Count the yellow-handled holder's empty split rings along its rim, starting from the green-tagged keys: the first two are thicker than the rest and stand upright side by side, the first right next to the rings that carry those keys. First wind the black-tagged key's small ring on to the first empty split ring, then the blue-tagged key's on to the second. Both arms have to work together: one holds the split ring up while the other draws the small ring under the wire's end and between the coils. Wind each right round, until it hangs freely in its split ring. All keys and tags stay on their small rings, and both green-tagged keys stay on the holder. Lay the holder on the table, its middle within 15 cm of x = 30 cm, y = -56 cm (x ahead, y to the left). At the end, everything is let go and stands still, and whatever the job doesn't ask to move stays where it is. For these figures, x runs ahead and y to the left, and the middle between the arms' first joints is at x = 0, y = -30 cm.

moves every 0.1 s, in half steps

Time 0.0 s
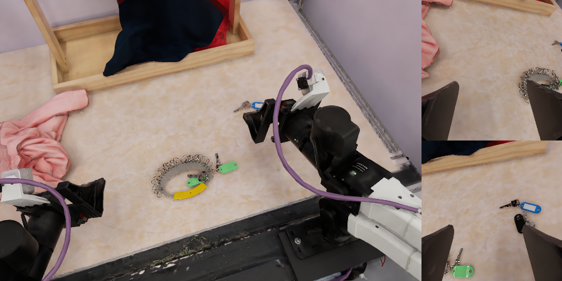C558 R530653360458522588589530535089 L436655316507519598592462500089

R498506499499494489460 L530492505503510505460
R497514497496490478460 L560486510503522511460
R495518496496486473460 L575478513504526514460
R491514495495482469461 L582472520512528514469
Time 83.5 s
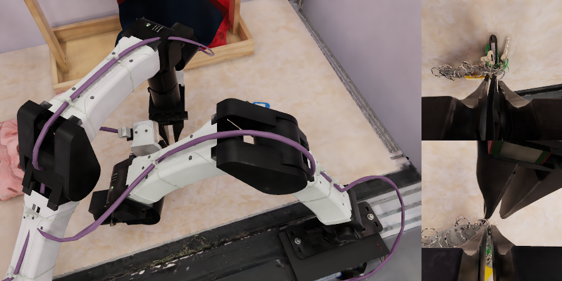C558 R478668343514530594596473494006 L480661349499600496600501504015

R498494499 L499508491498500508500
R500494500 L501506490498500508500
R500494500 L502504492
L501502496
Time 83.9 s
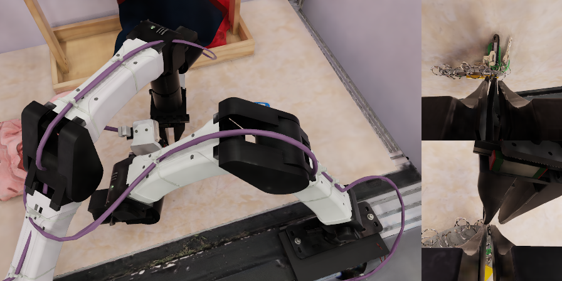C558 R478667343514530594597475494006 L480662348496600495600504504015

hold
hold
R503504499
R503504499
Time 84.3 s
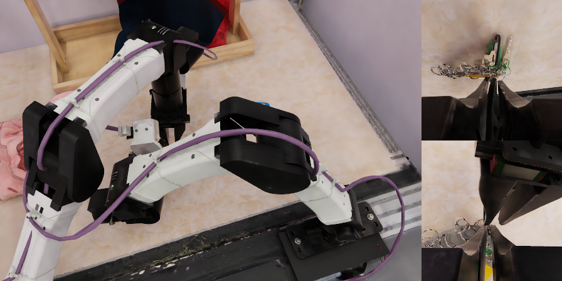C558 R478666343514530594597475494006 L480662347495600495600505504015

R503504499
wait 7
L495502503
L488504505
L488504505501498498500
L491504503
L491502501
L495498503
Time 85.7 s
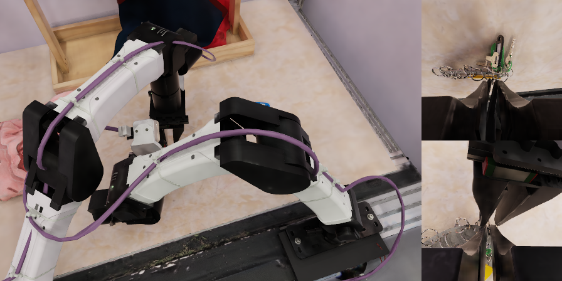C558 R478666343513530594597475494006 L479663347495600494600505504015

L497496503
L497496503
L497494503
L497492501
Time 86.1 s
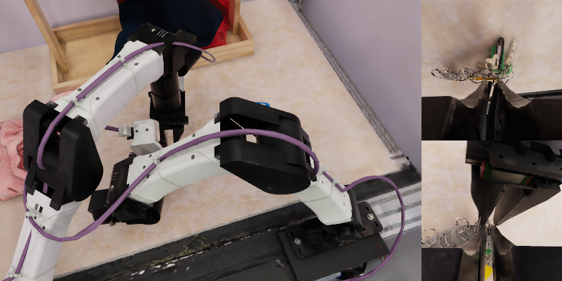C558 R478667343514530594597475494006 L479665347495600494600505505015

L497488501
L497486501
L497486501
L500488500
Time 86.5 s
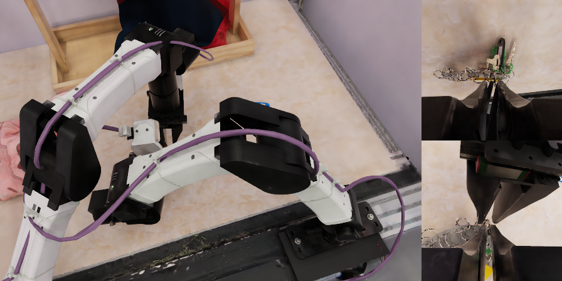C558 R478667343514530594597475494006 L478664348496600495600504505015

L503494499
hold
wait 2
L505506497
L508510494
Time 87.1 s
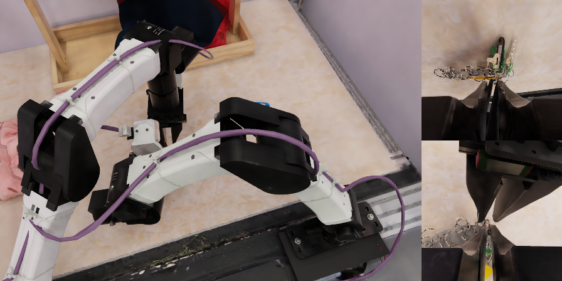C558 R478667343514530594597475494006 L478663348496600495600504505015

L508512494
L506516495
L507516498
L507514498
